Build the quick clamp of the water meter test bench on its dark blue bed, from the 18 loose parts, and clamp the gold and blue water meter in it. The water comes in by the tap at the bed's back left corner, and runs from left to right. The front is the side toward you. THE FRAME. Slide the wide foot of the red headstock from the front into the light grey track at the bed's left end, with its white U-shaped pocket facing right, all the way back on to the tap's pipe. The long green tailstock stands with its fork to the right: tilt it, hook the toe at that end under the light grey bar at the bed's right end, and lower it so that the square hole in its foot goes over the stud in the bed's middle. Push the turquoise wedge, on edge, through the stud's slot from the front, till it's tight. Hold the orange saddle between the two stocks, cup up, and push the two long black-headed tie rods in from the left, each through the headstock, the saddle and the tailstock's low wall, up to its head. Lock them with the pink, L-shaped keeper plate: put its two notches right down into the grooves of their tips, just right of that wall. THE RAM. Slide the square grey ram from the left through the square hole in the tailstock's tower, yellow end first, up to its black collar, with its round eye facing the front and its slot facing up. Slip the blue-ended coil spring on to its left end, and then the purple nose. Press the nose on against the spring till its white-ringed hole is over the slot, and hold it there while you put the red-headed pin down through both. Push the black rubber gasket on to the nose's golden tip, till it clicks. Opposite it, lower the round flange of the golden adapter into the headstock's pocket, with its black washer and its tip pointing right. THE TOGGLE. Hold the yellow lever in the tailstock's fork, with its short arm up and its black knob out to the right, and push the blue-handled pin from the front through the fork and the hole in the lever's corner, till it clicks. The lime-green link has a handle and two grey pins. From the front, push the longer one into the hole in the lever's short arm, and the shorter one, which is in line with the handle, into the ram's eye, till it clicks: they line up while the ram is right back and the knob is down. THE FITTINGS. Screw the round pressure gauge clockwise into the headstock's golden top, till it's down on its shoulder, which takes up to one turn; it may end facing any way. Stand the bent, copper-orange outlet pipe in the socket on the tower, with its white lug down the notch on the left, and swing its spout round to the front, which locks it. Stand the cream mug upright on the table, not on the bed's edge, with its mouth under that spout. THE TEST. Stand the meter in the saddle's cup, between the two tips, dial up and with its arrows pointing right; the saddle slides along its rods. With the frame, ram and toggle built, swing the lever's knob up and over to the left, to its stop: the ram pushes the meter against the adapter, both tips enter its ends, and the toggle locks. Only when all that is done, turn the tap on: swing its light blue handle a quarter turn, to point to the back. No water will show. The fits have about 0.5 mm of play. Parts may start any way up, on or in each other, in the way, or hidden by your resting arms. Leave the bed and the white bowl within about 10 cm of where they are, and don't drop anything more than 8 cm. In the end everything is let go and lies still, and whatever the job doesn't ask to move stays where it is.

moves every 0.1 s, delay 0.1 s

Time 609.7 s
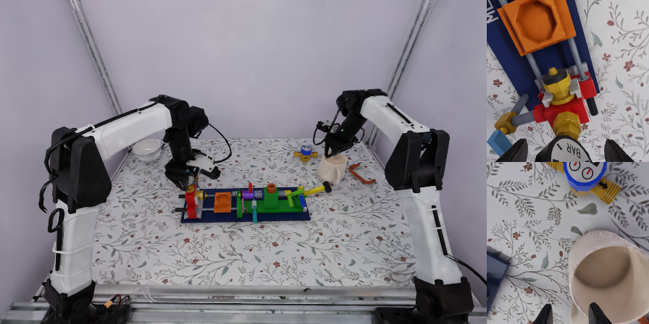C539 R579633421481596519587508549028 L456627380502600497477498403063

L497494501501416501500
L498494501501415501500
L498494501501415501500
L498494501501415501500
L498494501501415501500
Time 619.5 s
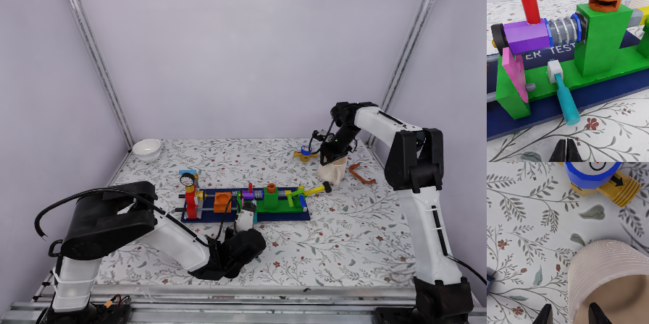C539 R577644422481596520586507550028 L504655359529541586595501468000

L512496498507500496500
L511496499506500496500
L511497501505499497500
L510499501505499497500
L511499501505499498500
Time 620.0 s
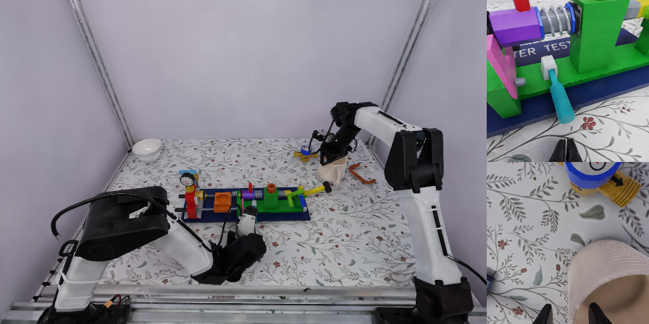C539 R577644422481596520586507550028 L506657359530539587594501467000

L509496499505499498500
L508494499504499498500
L508492498504499497500
L508491498504500497500
L507492498504500497500
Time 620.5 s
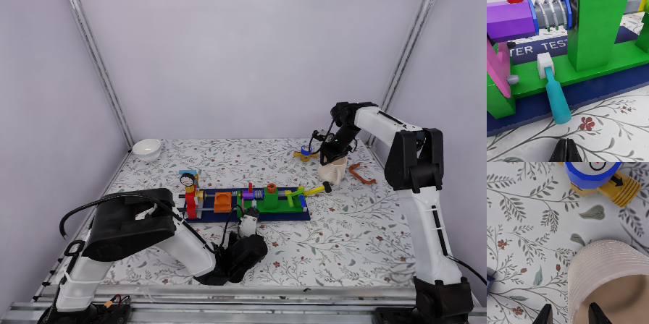C539 R577644422481596520586507550028 L507659359530538588594501467000

L507492498504500498500
L506494498503499498500
L504496498
L502498498
hold
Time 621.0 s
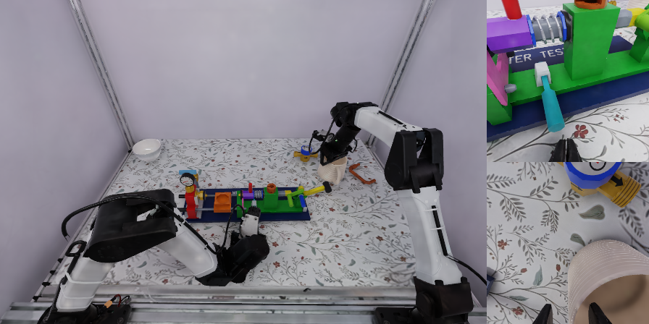C539 R577644422481596520586507550028 L508656360530534589595500468000

L499502500
L499502500
L499502500
hold
R500500500500500500471
R500499500500500500471
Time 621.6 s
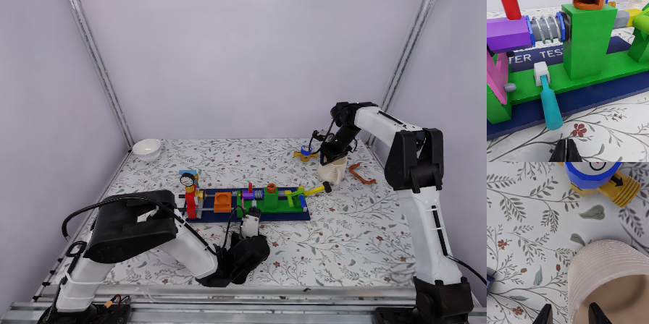C539 R577644422481596520586507550022 L508656359530534589595500468000

R500499500500500500485
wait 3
L500501503
L501500506500501500500
L499501510
L497501513500500500500
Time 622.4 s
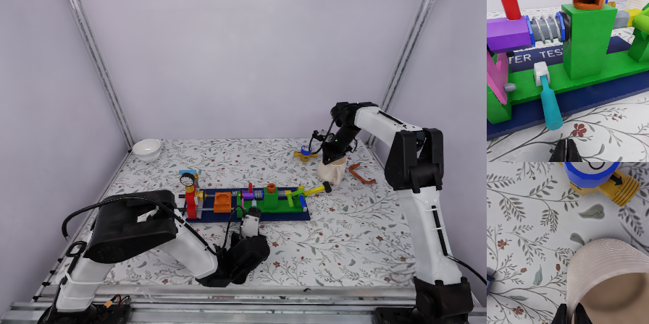C539 R577644422481596520586507550005 L508656359530534589595500468000

L495500515500498499500
L494499515501497499500
L494498514501497499500
L494497513501497499500
L493496514501496499500
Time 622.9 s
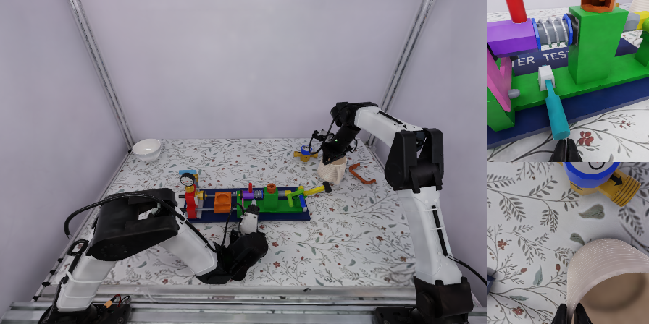C539 R577644422481596520586507550005 L507657362529533590595500469000

L493495515502496499500
L494495513502496499500
L494495513502496499500
L494495513501496499500
L494495513501496499500
L494495513501496499500
L494495512502496499500
L495495512501497499500
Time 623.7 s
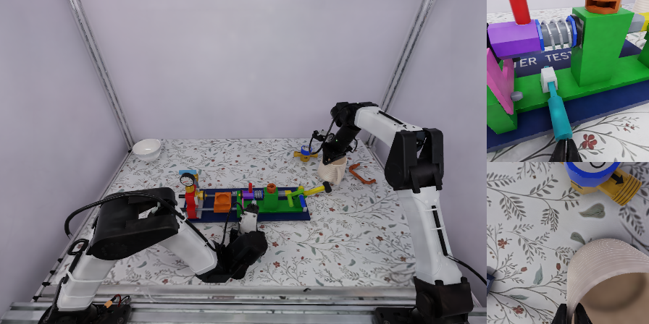C539 R578644422481596519586507550005 L507657363529533590595500470000

L495496511501497499500
L495496511501497498500
L495496510501497498500
L495496510501497498500
L495496510501496498500
L495496510501497498500
L495496510501497498500
L495496510501497498500
L495496510501497498500
L495496510501496498500
L495496510501496498500
R501486495499500500496 L497498501501498499500
R503472489498500500496 L500501491500499501500
R503472488 L500502490
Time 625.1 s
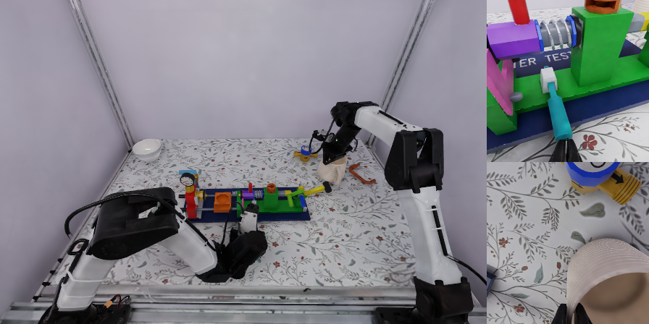C539 R578642422481596519586507550005 L507657363529533590595500469000

R504467482 L500501486499500501500
R505464476497500500496 L501501482499501502500
R506454472 L502501478498502502500
R505452478 L502500478498502502500
R504443476504501500496 L499494475497504503500
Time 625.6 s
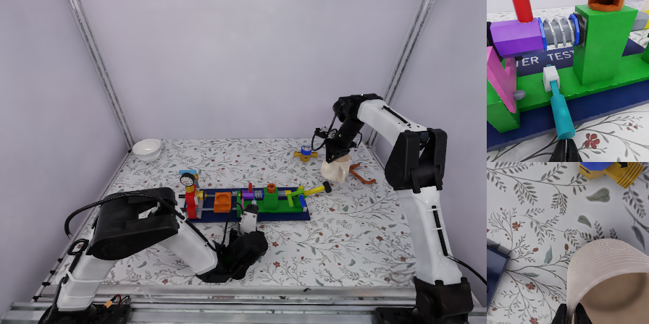C539 R578636417482597513586509550005 L506657363527534590596501471000

R503442472504502500496 L496487472497507503500
R502443466503503500496 L493480469496509502500
R502457471 L497482471496509501500
R491463462499503499496 L485479473493511503500
R478468455498503499496 L472478473490514506500
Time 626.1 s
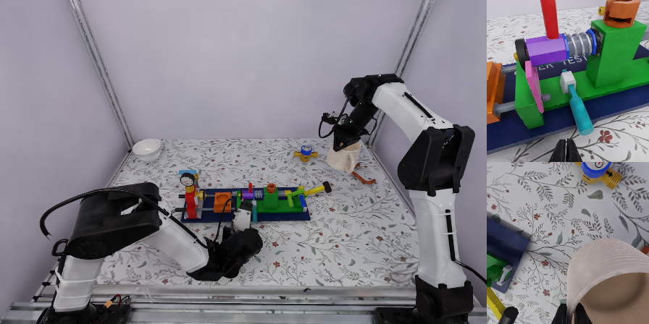C539 R579617410481596520586507550005 L501651361525535590596503472000

R469473451497503498496 L461478474489516508500
R465472451498502499496 L463475480489515506500
R468473457499503499496 L469482482489515506500
R483483470499505499496 L481499479490514508500
R486489471498506498496 L479504477489515510500
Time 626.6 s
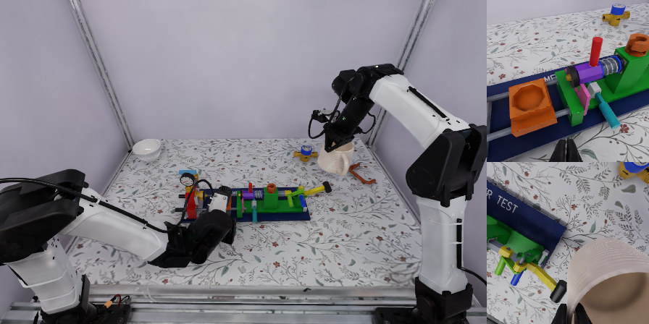C539 R564608396479596518584508553005 L486638360531541586594502465000

R485493470498506497496 L477504478489515510500
R479491465498506496496 L468499480488516509500
R482489469500505497496 L477498481490514507500
R480487468500504498496 L479500479490515507500
R483490467500505498496 L479505477489516509500
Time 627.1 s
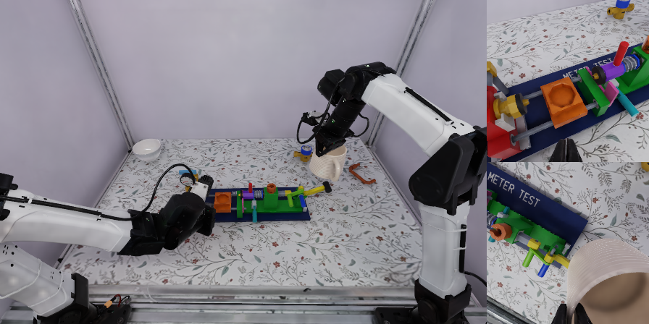C539 R554605386481597517584508553005 L475631361534548581592503460000

R482491466500506498496 L470504478487516510500
R489495472500506497496 L477504479489514507500
R484494470500505498496 L479504478488516507500
R484495470501506498496 L480508476487517508500
R482495466501506497496 L473505478486517509500
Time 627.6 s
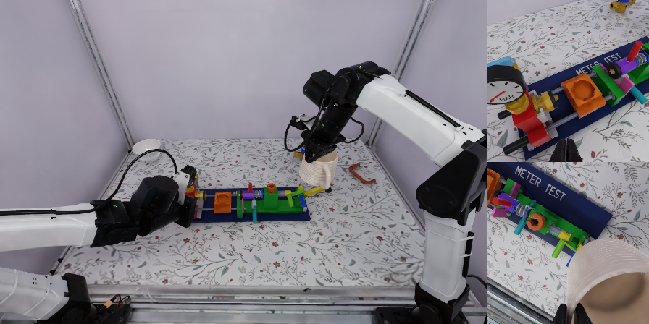C539 R544602376480597516584508553005 L463626362536554576589504454000

R488496473501506497496 L483502478489516506500
R486495472502506499496 L486498477489517505500
R487497471502507499496 L487497478488519505500
R485498467502507498496 L480493480487518504500
R488497475503506498496 L488493480489517503500
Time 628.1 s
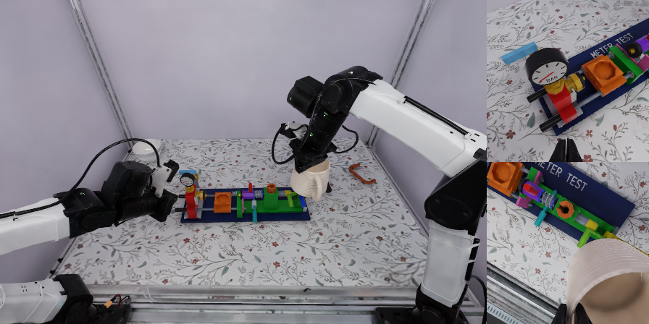C539 R535601364481597516585508553005 L448622362536563569586506450000

R484498474503506500496 L494495477489518502500
R486501474503507500496 L497499476489519502500
R484502471504507500496 L490496479489518502500
R488501478504506500496 L495495480491516500500
R486502475504506501496 L502495479492517499500
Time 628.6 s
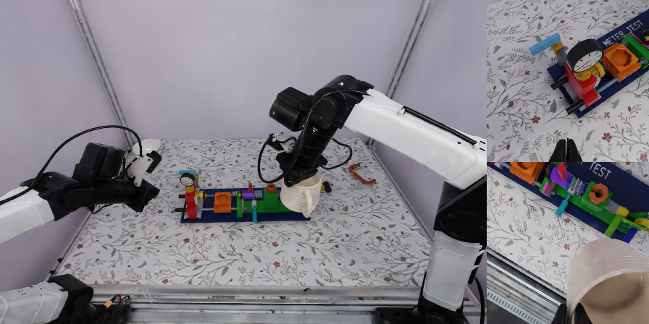C539 R526601351481597515584508553005 L437617363536570562584506446000

R487505475504507501496 L506498478492517499500
R487508471504507501496 L504497480492516498500
R490506476504506501496 L506497482493514498500
R488512478504504502496 L508498485494513497500
R488519482504503502496 L510499486494511497500
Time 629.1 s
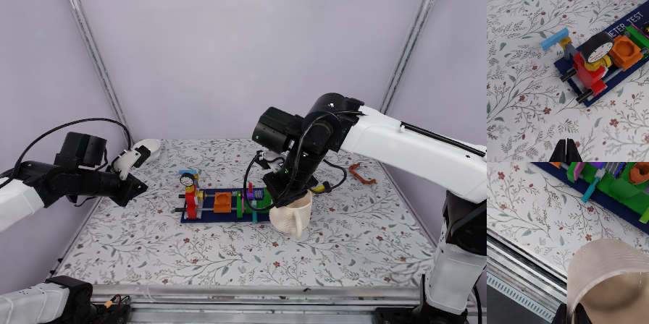C539 R518604338479597515583510554005 L431614363537573558581505441000

R487527482504502501496 L508498489494509497500
R490521488505502501496 L510498489495509497500
R490523502505503502496 L514500488496509496500
R494526520505505503496 L517502486496510496500
R496534531505506502496 L518503486496510495500
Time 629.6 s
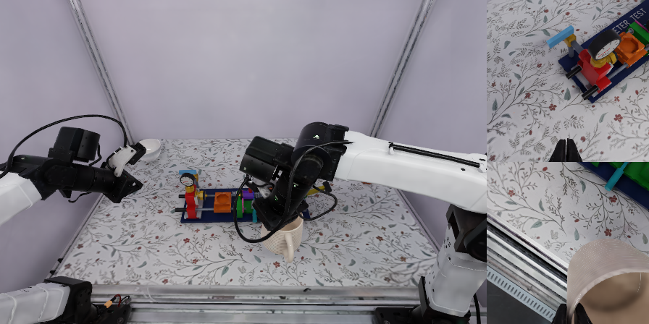C539 R513613330478597514581510557005 L428612363536574557580506441000

R499528529505506501496 L518503486496509495500
R497531529505504501496 L518503487496509495500
R496536526505502500496 L516502488496508496500
R497543527504502499496 L513502490497506497500
R499539523503502497496 L510502493498504498500
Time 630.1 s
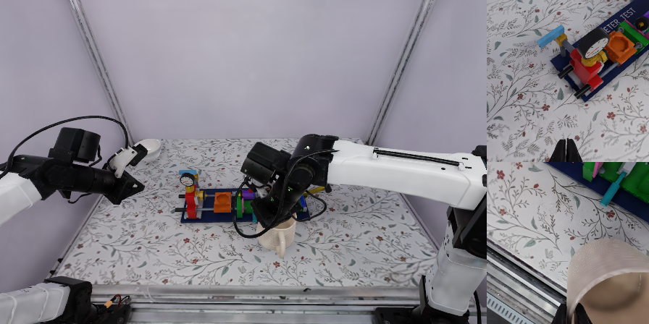C539 R511621338475595517584512553005 L430613361541574553578502437000

R499536520503502497496 L506501496
R499531515503501498496 L502500499
R501530513502501498496
R503530512502502497496
R504526511502502497496
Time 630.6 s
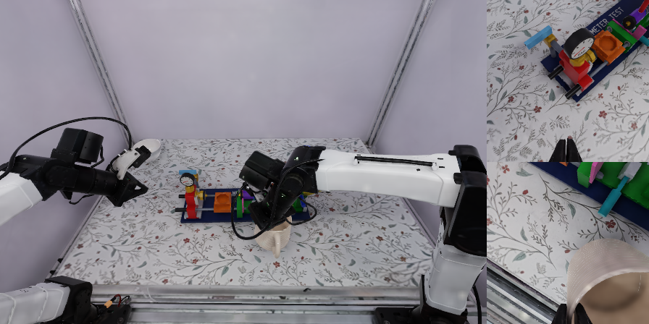C539 R510629342475595518584512553005 L432613360544574551575500434000

R505525508501502497496
R507523506501501496496
R508523506501502496496
R509525505500502495496
R509526505500502495496
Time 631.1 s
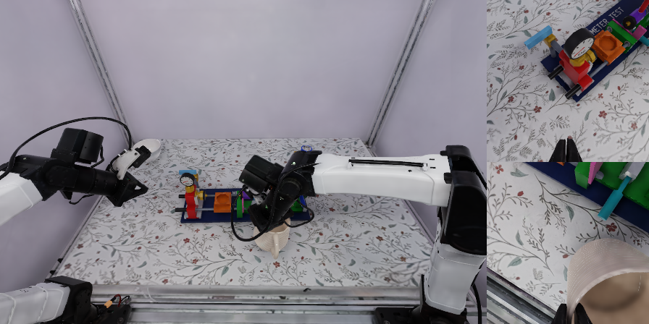C539 R510633343475595518584512553005 L432613360544574551575500434000

R509524505500502495496
R508521505500502495496
R508518505501501496496
R508516505501501496496
R508515505501501496496
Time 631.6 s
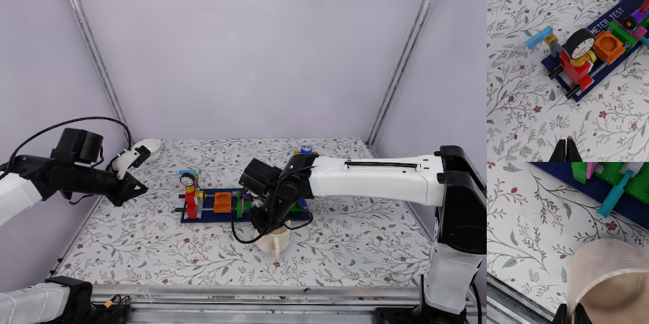C539 R510635343477596518584511552005 L432613360544574551576500435000

R508515504501502496496
R508514504501502496496
R506510503501501497496
R503505503
R501500503
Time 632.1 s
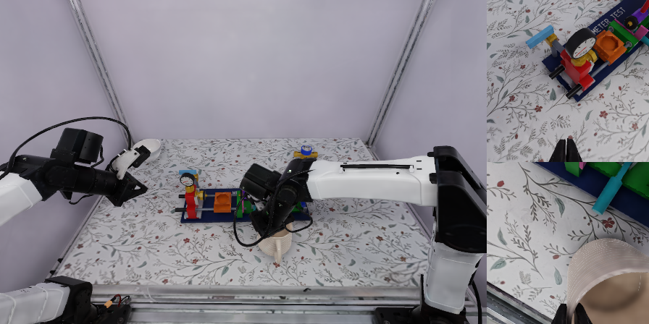C539 R512639344480596517585509552005 L432613360543574551576501435000

R500498502
hold
hold
hold
hold
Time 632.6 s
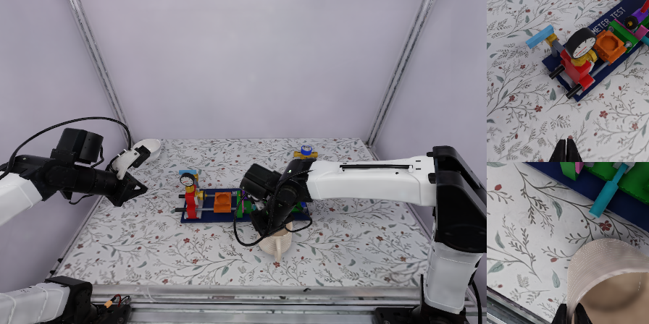C539 R512639344480596519585508552005 L432613360543574551576501435000

R501502504
R501504508
R501506511
R500507511
R498507509
R496505506
R496504504
